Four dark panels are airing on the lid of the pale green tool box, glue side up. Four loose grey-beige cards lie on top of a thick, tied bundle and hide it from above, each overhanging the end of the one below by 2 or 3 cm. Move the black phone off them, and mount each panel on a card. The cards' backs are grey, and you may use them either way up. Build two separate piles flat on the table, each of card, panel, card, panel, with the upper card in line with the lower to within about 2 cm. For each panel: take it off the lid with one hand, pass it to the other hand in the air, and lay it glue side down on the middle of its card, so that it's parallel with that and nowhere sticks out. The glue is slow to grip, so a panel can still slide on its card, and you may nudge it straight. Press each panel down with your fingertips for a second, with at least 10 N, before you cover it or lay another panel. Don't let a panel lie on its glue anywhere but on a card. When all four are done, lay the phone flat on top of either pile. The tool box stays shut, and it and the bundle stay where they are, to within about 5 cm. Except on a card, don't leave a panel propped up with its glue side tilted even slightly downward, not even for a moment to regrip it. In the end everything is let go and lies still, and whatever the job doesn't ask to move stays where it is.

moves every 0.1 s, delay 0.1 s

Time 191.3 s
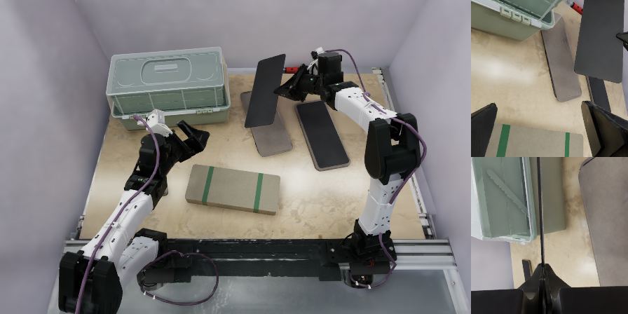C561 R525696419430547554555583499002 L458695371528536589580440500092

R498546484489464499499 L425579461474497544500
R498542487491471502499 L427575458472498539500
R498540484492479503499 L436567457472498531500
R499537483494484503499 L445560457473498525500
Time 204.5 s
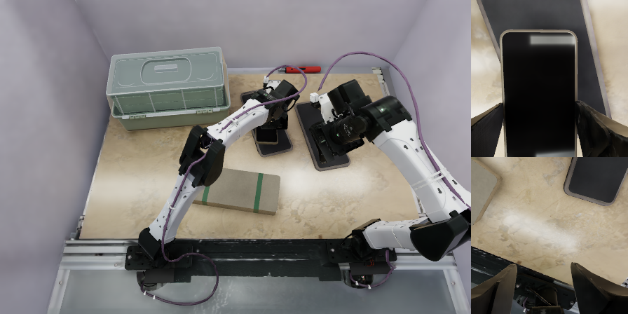C561 R555683350482593532589501545059 L519725404497583556600504500076

R506486501506502502500 L505499525515488497490
R506485501506502502500 L504500518512492497490
R505486501506502502500 L503496514511494497490
R503487501505502502500 L501495510508495499490
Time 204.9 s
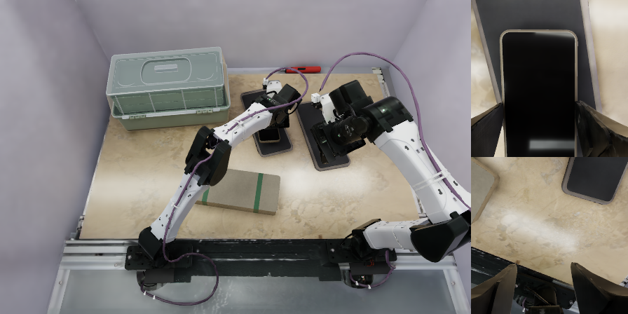C561 R557683350483593533589500545059 L520731409493578562600503508076

R501490501504501502500 L501490508507496499490
R499494502 L502483510508496498490
R499497502 L502483510508496498490
R498499502 L502483509508496499490
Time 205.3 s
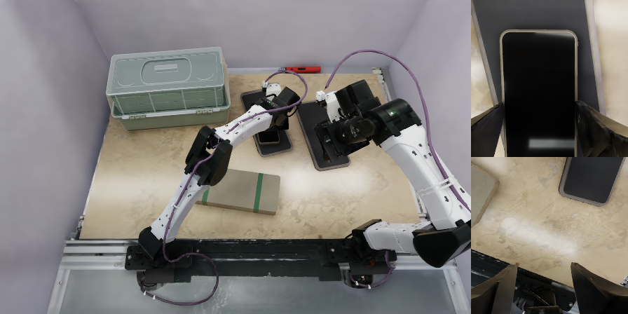C561 R557680350482591537590500544059 L520733410492578563600503509076

R499499501 L501485507506497499490
L501486505505498499490
L502488504503499499490
L501489503
